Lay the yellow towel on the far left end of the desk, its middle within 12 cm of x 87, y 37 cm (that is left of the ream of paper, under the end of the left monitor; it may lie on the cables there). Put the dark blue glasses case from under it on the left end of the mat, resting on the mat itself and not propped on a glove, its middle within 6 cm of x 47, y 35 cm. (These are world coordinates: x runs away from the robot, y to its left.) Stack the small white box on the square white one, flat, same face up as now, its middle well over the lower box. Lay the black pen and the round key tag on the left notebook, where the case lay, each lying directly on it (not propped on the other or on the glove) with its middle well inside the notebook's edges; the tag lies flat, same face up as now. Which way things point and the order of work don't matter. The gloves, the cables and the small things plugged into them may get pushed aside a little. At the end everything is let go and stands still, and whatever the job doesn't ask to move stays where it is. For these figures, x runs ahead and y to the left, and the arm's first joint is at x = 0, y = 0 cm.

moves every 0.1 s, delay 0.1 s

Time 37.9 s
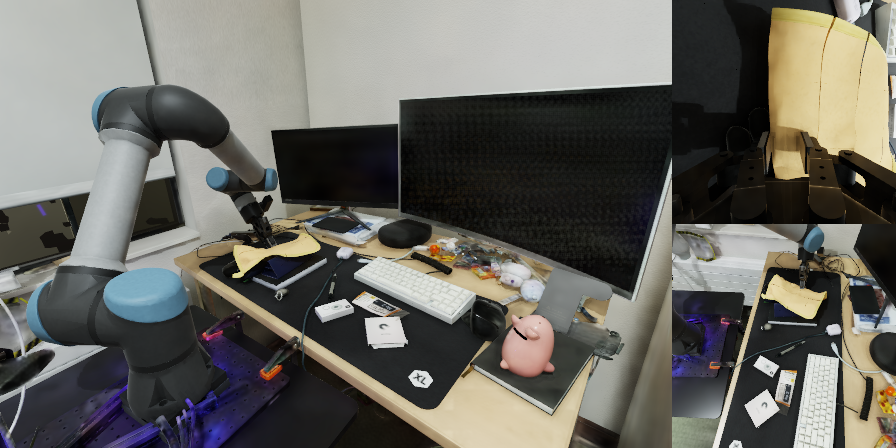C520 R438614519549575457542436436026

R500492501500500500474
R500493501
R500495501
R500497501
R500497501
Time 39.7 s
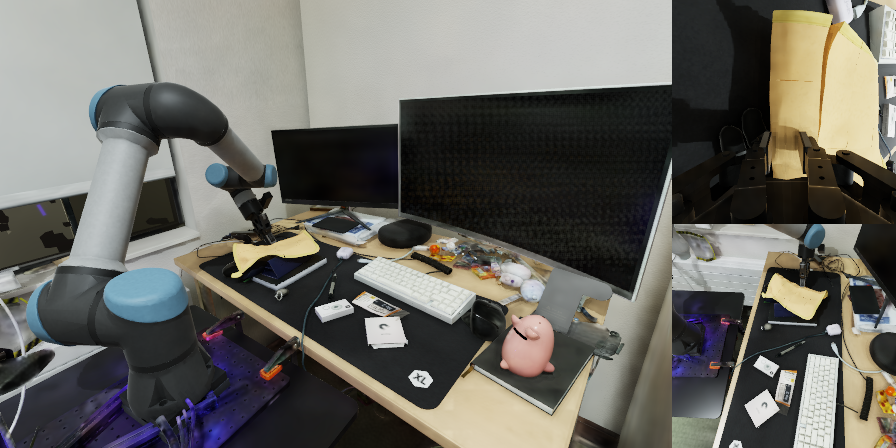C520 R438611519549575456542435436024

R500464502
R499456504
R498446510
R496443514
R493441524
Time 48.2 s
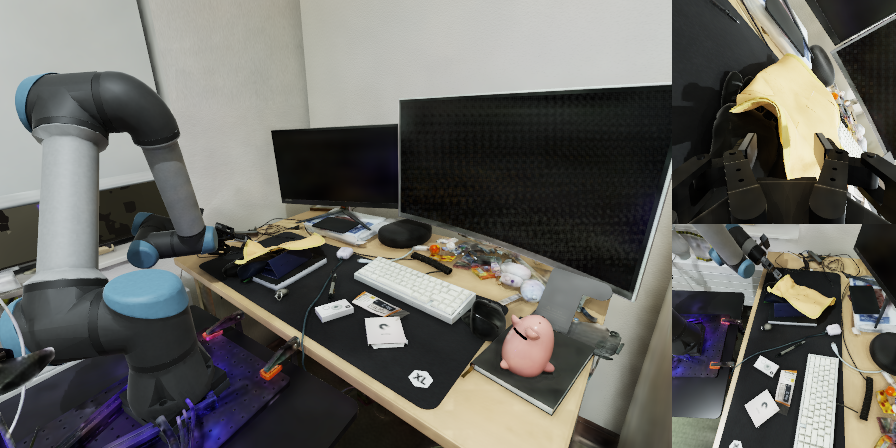C520 R419604499588539525546420462051

R504504500
R502503500
R503504500
R502504500
R503504500
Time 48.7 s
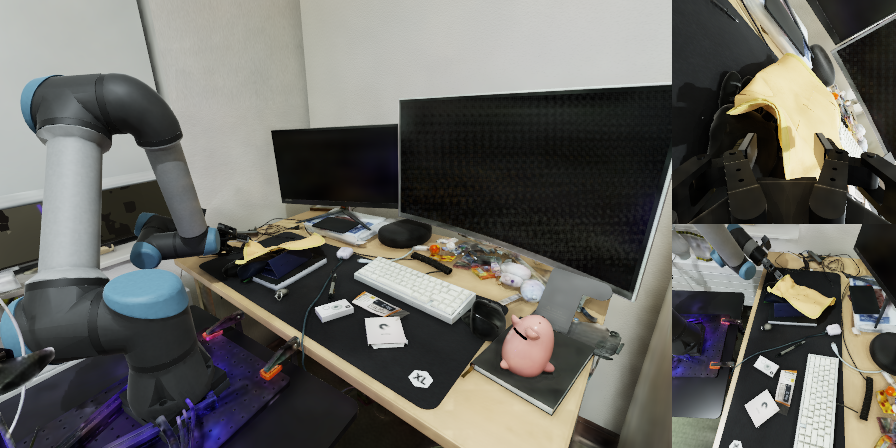C520 R421604500589539525546420462051

R502503500
R503503500
R503504500
R503504500
R502504500
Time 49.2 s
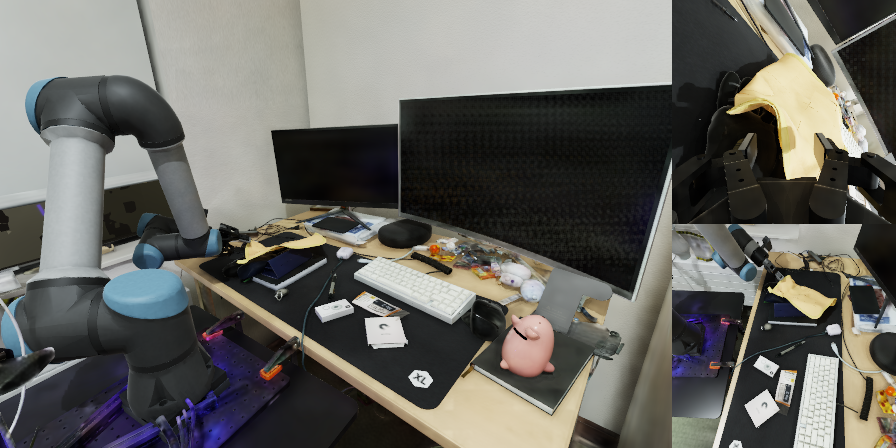C520 R422605500588539525546420462051

R502503500
R502504500
R503503500
R503504500
R503503500
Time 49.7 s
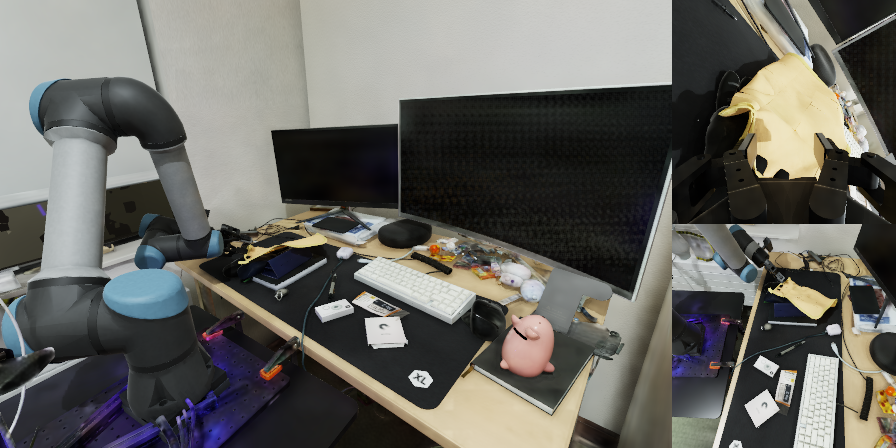C520 R423605500589539525546420462051

R502504500
R501503500
R500503499
R500502499
R500502499
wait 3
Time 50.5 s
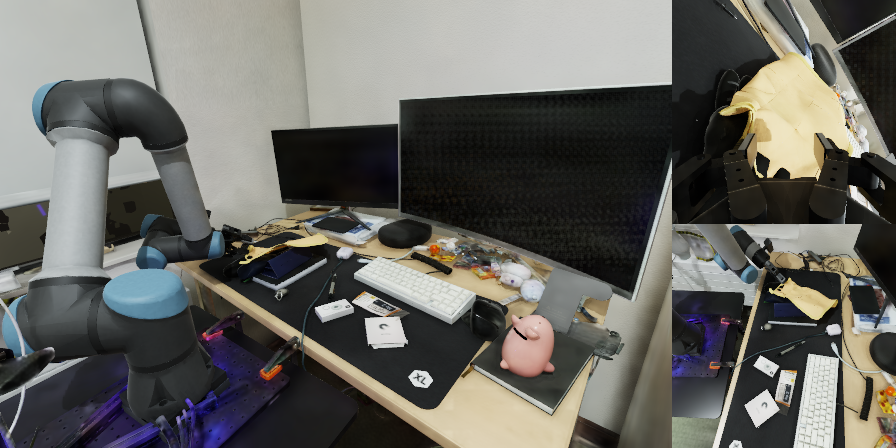C520 R424606500588539525546420463051

hold
hold
hold
hold
hold
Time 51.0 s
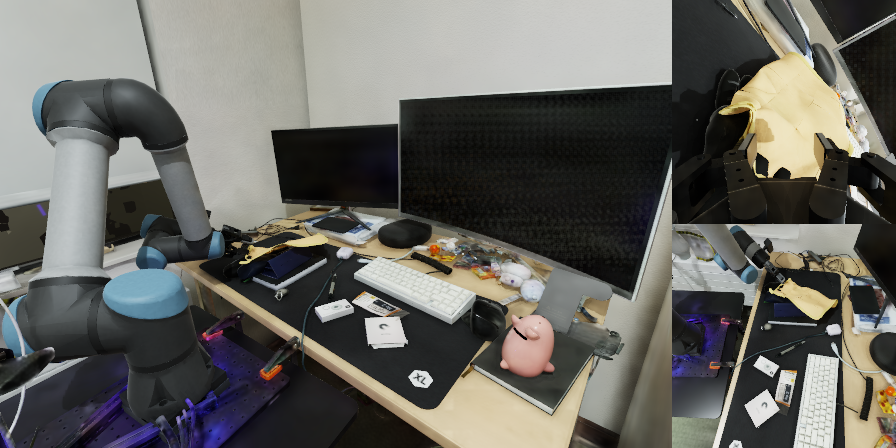C520 R424606500588539525546420463051

hold
hold
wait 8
R502501500500500500460
R503502500500500500460
R505502500500500500460
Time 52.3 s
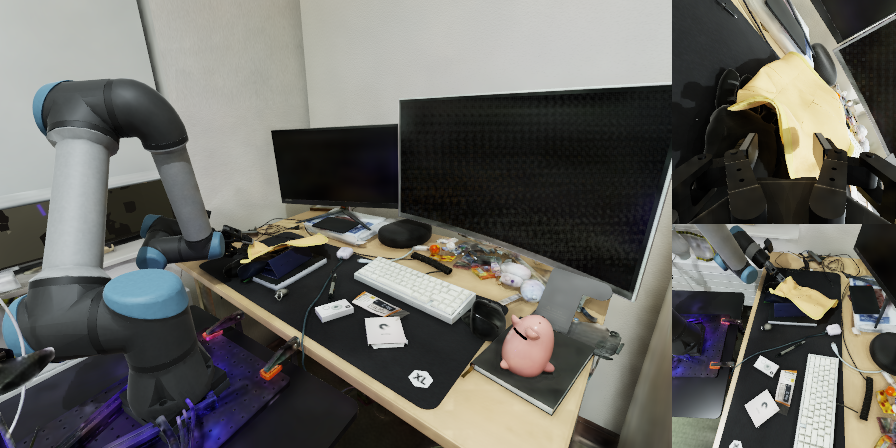C520 R424606500588539525546420463050

R504501501500500500465
R504501501500500500480
R504501500500500500489
R504501500500500500488
R504501500500500500488
